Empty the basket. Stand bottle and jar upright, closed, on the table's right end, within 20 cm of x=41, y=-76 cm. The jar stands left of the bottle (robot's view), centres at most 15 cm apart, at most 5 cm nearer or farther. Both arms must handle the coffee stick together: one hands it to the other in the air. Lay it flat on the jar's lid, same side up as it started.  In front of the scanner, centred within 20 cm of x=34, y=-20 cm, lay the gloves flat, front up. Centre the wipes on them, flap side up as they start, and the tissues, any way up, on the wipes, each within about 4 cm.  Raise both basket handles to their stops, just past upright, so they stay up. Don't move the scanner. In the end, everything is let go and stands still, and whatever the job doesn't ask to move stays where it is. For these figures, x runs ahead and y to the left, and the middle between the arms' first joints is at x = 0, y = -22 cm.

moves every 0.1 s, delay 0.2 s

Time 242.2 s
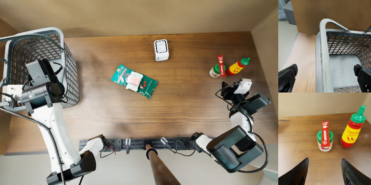C573 R619689325504546589600503494061 L388637291417555507492475596100

L528500512525503507500
L528501514525503507500
L527501514524502507500
L526501514524501506500
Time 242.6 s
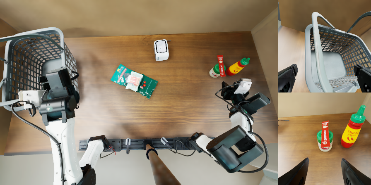C573 R619689325504546589600503494061 L397637295414545525501454589100

L522501513522501506500
L520500511520500505500
L514500507515500504500
L510499507512500504500
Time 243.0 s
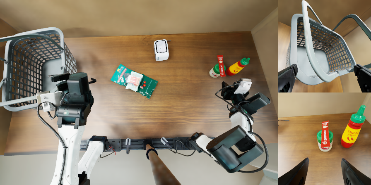C573 R619689325504546589600503494061 L406638301413531539510434574100

L501499506508500502500
L495500506503500502500
L490502507
L488504507496501501500
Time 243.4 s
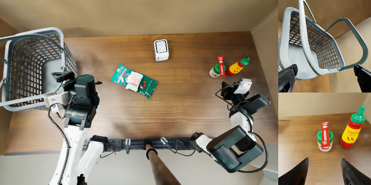C573 R619689325504546589600503494061 L409637304413521544513423562100

L489505508495503500500
L494505508495504499500
L496506509496504499500
L496505510497504499500
